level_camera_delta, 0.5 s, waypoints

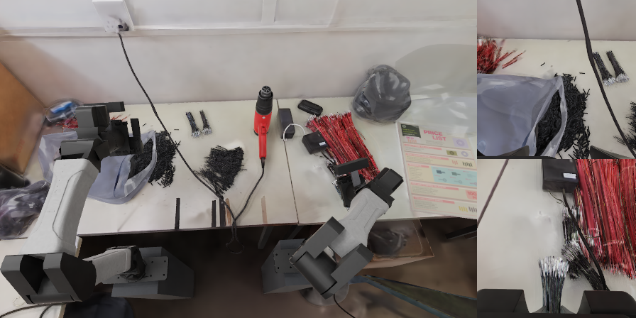R 371 804 315, -1 80 60, 95 -17 24, 15. L -337 661 422, -4 70 71, 100 -1 7, 74. Camera 877, 1 87 50, 100 -1 0

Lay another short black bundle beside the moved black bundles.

R320465575507486516485
